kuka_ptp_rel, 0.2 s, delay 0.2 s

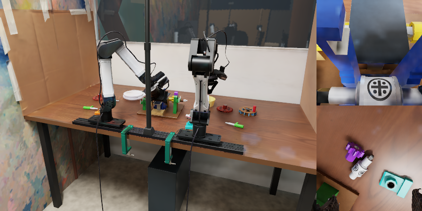R joints 2 69 65 -72 -1 59, 234 -238 206, 24 2 -97, -82 -54 -21, 59. L joints -51 89 38 -5 -38 -44, 291 57 88, 76 4 -65, 7 -100 1, 83. Camera -982 -405 575, 88 32 -36, 34 -94 0

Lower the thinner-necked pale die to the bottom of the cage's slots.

R: GRIP(59.6)
L: PTP_REL {A1 0.04, A2 1.19, A3 -0.06, A4 1.29, A5 0.03, A6 0.03}
L: GRIP(42.1)
